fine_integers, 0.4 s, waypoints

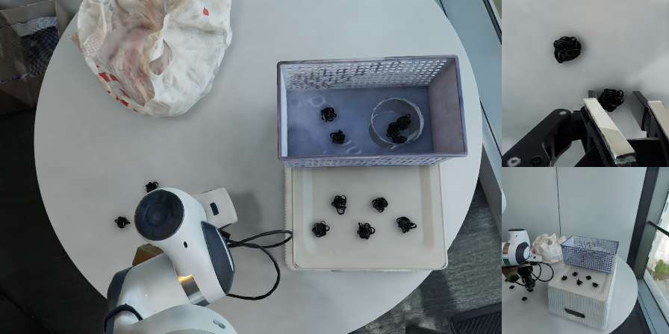R 499 154 16, -1 0 -100, 42 91 0, 40. Camera 447 -10 933, 19 6 -98, -2 -100 -7
49875,15352,1582,-6688,-30635,-41,3987

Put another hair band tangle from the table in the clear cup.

49706,15137,1754,-6779,-30642,2,3977
